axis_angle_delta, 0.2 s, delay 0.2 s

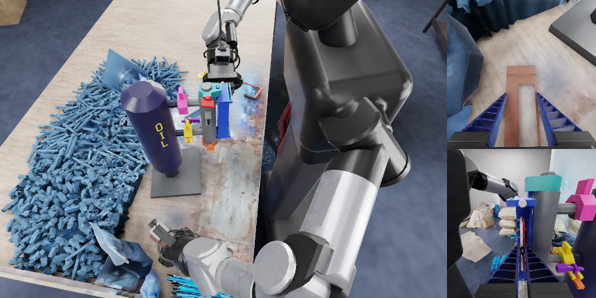R 255 -27 332, -2 100 0, 100 2 1, 13. L 450 274 12, 49 -42 -76, -65 -76 0, 59. Camera 278 469 887, -3 -53 -85, -100 5 0

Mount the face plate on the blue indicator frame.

right position: -0.1 -2.2 -0.1; rotation: 0.17 0.81 -0.56 0.3; gripper: 1.2
left position: -0.2 -0.1 1.9; rotation: -0.42 0.01 -0.91 1.6; gripper: 1.9
